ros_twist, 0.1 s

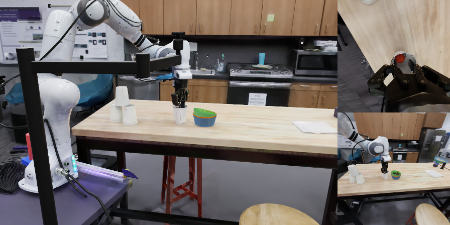R 511 -323 77, 0 0 -100, 99 -14 0, 46. Camera -766 -809 481, 88 38 -29, 40 -92 0

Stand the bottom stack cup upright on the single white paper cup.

twist: {linear: {x: 0.001, y: 0.013, z: 0.105}, angular: {x: 0.00, y: 0.00, z: 0.00}}
gripper: {position: 0.047}
